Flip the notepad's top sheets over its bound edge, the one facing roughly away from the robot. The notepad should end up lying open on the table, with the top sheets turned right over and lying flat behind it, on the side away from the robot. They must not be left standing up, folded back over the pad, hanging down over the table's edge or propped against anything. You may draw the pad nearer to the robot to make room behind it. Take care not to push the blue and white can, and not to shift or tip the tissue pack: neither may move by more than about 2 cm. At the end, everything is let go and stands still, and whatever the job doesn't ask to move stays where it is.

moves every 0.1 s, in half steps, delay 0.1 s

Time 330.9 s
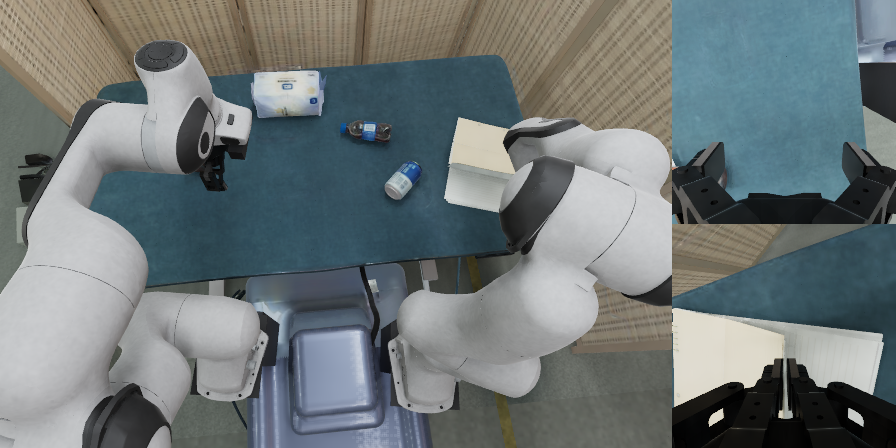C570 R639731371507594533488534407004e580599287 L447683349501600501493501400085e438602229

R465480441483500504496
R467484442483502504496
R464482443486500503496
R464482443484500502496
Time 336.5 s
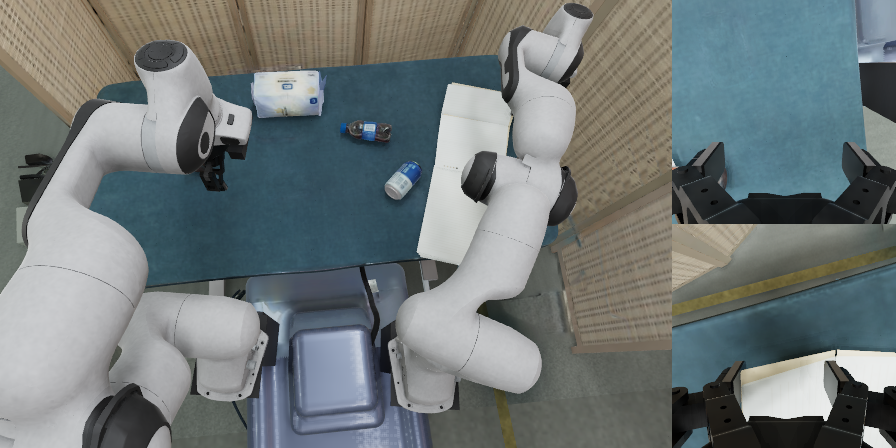C570 R646746443500600497485497401057e597670336 L447683349501600501493501400085e438602229

R498446490501500503511e497420492
R496464489501500503508e497436492
R495454482502500501506
R494442478503500499508
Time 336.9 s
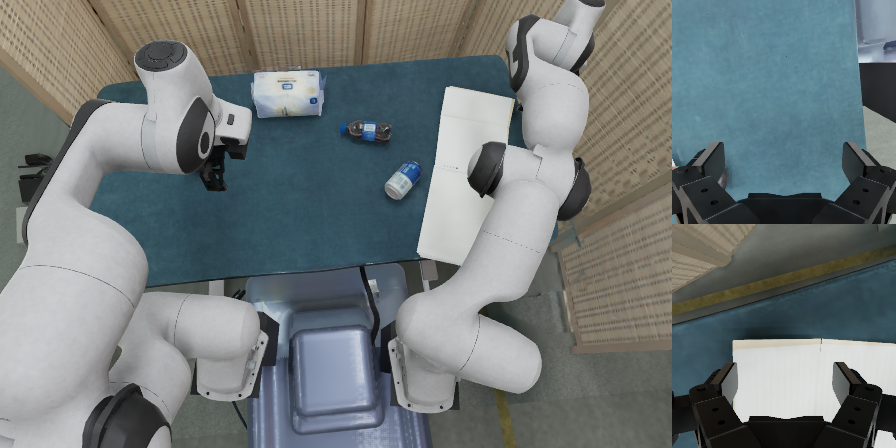C570 R646736442500600497484497401069e597658334 L447683349501600501493501400085e438602229

R492422473504498500508
R493418471504498502514
R493428471504500502508
R496464485502500501506
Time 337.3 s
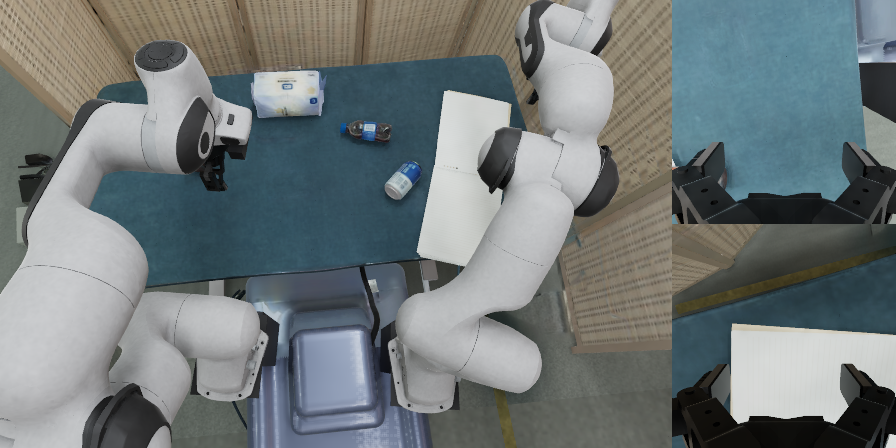C570 R645720436500600499485499401082e595641329 L447683349501600501493501400085e438602229

R497492497
R498512504
R500508504
R500496504
